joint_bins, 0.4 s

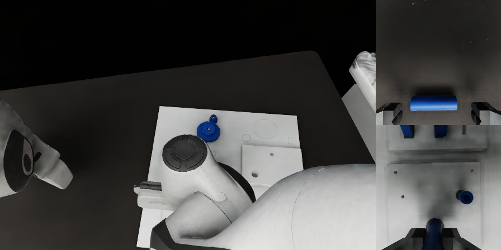R joints 13 1 17 -150 -2 152 93, 373 -29 41, 1 0 -100, -28 -96 0, 15. L joints 11 16 -5 -131 1 147 85, 528 301 27, -1 -1 -100, -57 -82 1, 70. Camera 143 7 765, 53 -9 -85, -18 -98 0

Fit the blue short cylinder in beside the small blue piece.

128 128 128 128 128 128 128 0 128 128 128 128 128 128 128 234
